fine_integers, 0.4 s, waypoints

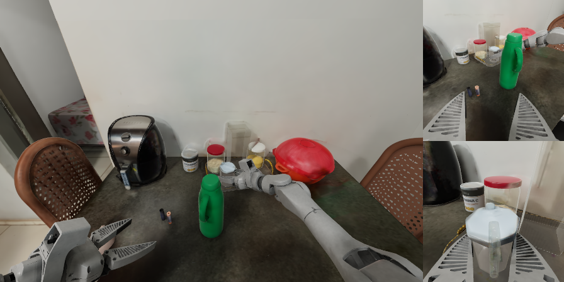R 573 -54 57, 72 53 -45, 59 -80 0, 86. L 169 232 195, 69 -51 -50, -60 -80 0, 104. Base. Camera -117 26 662, 87 0 -50, 0 -100 -1
57327,-5358,5650,-23045,-7595,-14209,8589,16933,23210,19509,23574,-7819,13571,10396,0,0,0

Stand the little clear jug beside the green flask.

57075,-5378,7905,-23083,-7714,-14216,7536,15844,20750,18379,23276,-8200,13272,10499,-10,7,6
